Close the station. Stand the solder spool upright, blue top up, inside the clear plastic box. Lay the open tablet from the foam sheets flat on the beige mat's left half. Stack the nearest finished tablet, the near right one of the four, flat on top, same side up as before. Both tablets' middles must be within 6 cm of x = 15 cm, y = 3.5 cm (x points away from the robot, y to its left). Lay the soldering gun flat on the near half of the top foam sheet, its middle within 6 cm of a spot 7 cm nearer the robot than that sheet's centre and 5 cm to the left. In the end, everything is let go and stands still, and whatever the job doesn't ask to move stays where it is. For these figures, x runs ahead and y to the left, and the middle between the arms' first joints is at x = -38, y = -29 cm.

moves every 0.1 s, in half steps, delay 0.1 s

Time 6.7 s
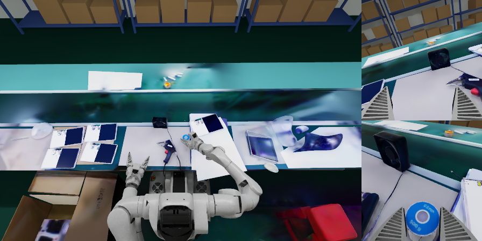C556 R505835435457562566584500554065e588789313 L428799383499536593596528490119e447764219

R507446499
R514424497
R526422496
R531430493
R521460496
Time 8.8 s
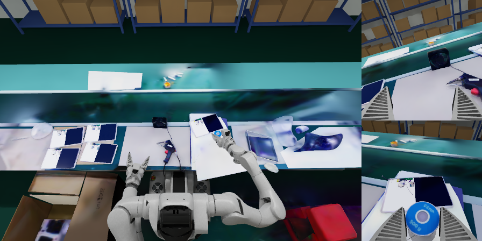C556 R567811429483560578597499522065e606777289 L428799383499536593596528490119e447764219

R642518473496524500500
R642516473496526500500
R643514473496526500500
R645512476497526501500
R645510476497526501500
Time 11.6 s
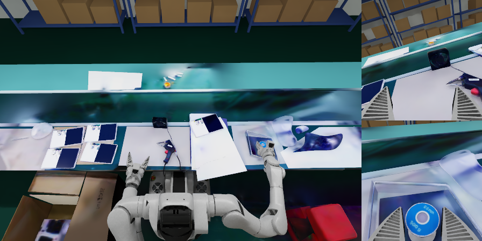C556 R653833418524562575595500470078e604779277 L428799383499536593596528490119e447764219

hold
hold
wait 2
R499480497
R498458495
R495430491500500500504
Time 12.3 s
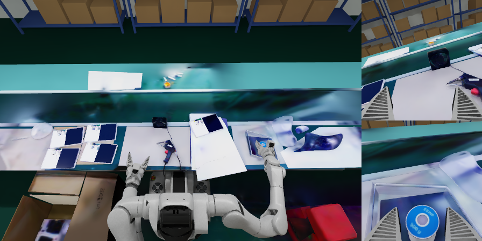C556 R653830418524561576595500470087e604779277 L428799383499536593596528490119e447764219

R494412489497498501505
R476424510
R460442529
R437466563
R422484587
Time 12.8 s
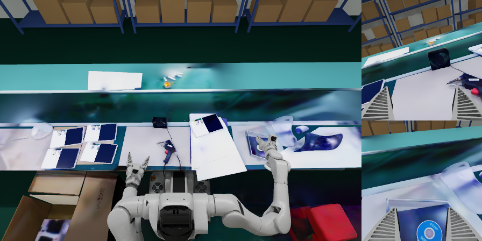C556 R647814421523562575596500470090e607776282 L428799383499536593596528490119e447764219

R421486595
R428478594
R436480590
R439482589
R436490597504486500510
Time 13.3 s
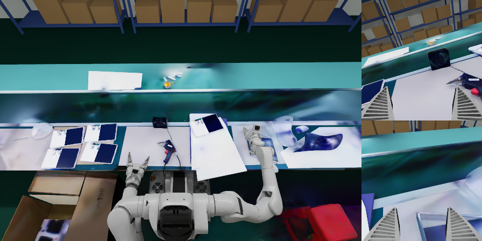C556 R628816441523563574596499471090e604778300 L428799383499536593596528490119e447764219

R431498603502468501510
R450500594500464500513
R464494587502466501509
R469494578503470499511
R474492573503474499507
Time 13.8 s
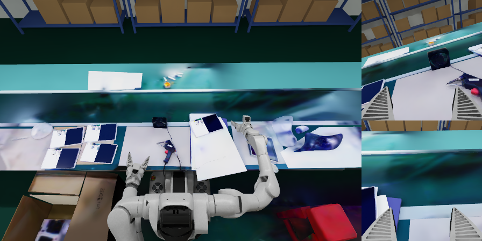C556 R611822462501565576600500499107e603772317 L428799383499536593596528490119e447764219

R473492569502476501509
R470492567501476503507
R476488553502482501507
R485482541504488502500
R493490521502494501500
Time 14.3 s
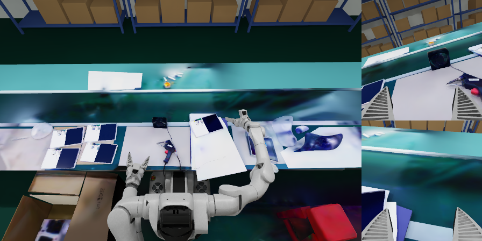C556 R604824476486565574598499519118e600767331 L428799383499536593596528490119e447764219

R498492510
R499496502
hold
hold
L505498504e496502500
L517490511504502495500e480508502
